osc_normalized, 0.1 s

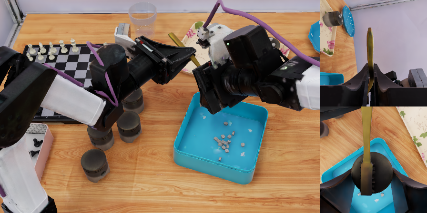R 293 -45 136, 60 49 -64, 64 -77 1, 56. L 361 13 195, 74 -67 3, -12 -9 99, 7. Camera -245 9 765, 62 8 -78, 6 -100 -5

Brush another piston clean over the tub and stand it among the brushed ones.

[0.001, -0.003, 0.000, 0.000, 0.000, 0.000, 0.09, -0.028, -0.036, -0.002, 0.019, -0.015, -0.028, 1.00]
